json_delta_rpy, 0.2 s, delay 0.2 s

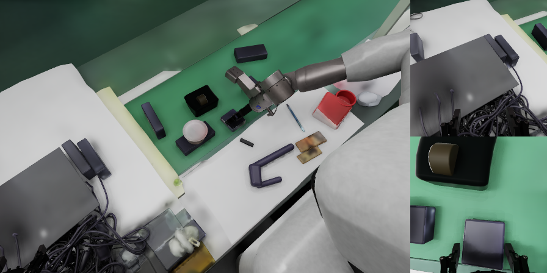R 435 -236 30, 36 18 -92, 6 -98 -17, 69. L 365 448 262, 75 -28 -60, -38 -93 -3, 70. Camera 112 167 841, 36 -29 -89, -63 -78 0

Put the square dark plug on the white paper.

{"right": {"position": {"x": -0.2, "y": 2.2, "z": -4.6}, "rotation": {"roll": -1.3, "pitch": -0.2, "yaw": -0.5}, "grip": 1.00}}
